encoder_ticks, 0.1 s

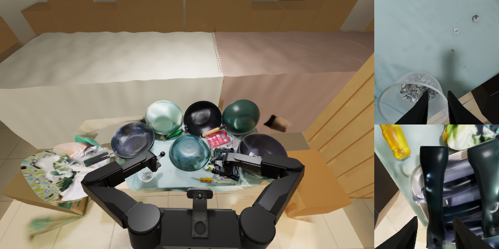R joints -77 45 107 -101 -71 10 66, 387 -196 90, 0 0 -100, 95 -32 0, 42. L joints 63 -55 -88 99 73 5 -73, 397 279 84, -1 -1 -100, -65 -76 1, 22. Camera -107 37 1171, 64 2 -77, 2 -100 -1
1167,2556,3261,902,1240,2159,2803,42,2766,1423,1051,3173,2883,2106,1219,22

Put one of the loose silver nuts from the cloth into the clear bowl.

1167,2556,3261,902,1240,2159,2803,42,2771,1475,1044,3145,2865,2093,1221,23
